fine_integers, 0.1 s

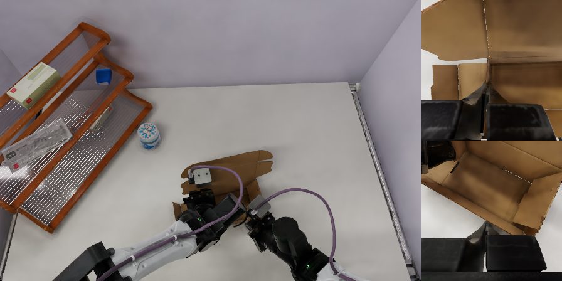R 248 -110 30, 64 56 -53, 66 -75 0, 0. L 301 21 37, 69 11 -71, 17 -99 1, 1. Camera 58 13 918, 46 -3 -89, -4 -100 1
24758,-11014,3048,-23291,-8709,-12873,0,30100,2117,3678,-28475,-2465,-11719,131

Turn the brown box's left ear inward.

26691,-9803,4897,-22774,-8590,-13566,0,29917,2501,3586,-28430,-2363,-11559,0
